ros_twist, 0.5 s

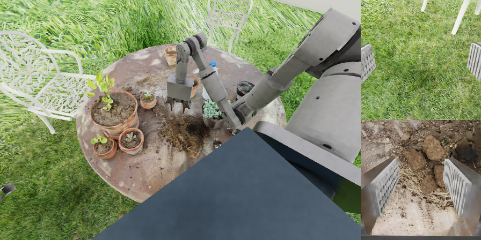R 451 -329 155, 12 -3 -99, -77 -64 -7, 44. L 602 449 41, 73 2 -68, 2 -100 -1, 81. Base. Head -36 54. Camera 47 -36 777, 46 -35 -82, -59 -81 1

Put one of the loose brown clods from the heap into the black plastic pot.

right_twist: {linear: {x: -0.025, y: 0.026, z: -0.037}, angular: {x: 0.06, y: 0.05, z: -0.42}}
right_gripper: {position: 0.046}
left_twist: {linear: {x: 0.000, y: 0.000, z: 0.000}, angular: {x: 0.00, y: 0.00, z: 0.00}}
left_gripper: {position: 0.081}
cmd_vel: {linear: {x: 0.000, y: 0.000}, angular: {z: 0.000}}
head: {pan: 0.00, tilt: 0.00}
